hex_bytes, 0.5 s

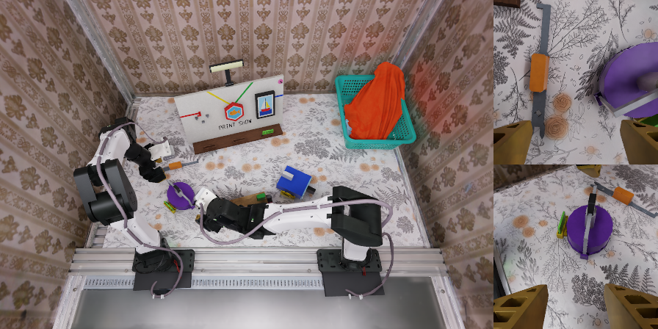R -156 825 301, -69 59 41, 52 1 85, 43. L -332 854 472, 32 94 9, 37 -4 -93, 68. Camera 949, -2 87 49, 100 3 0

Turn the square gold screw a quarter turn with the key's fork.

80080080080080080085F7F36B595C77270C8FA458
